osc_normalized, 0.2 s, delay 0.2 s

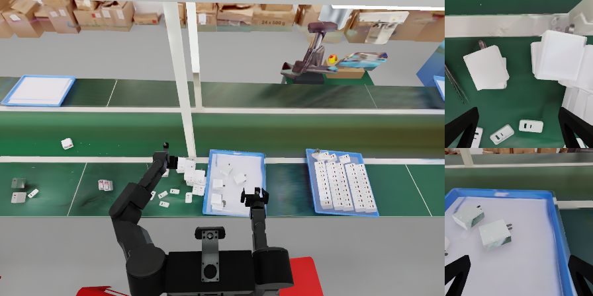R 447 -223 116, 94 0 -33, 0 -100 -2, 99. L 594 251 137, 28 -3 -96, -3 -100 2, 81. Camera -116 -16 1338, 57 -3 -82, -2 -100 2

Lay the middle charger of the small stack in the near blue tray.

[0.000, 0.000, 0.000, 0.000, 0.000, 0.000, -0.98, 0.018, 0.047, -0.070, -0.001, 0.024, 0.109, -0.66]
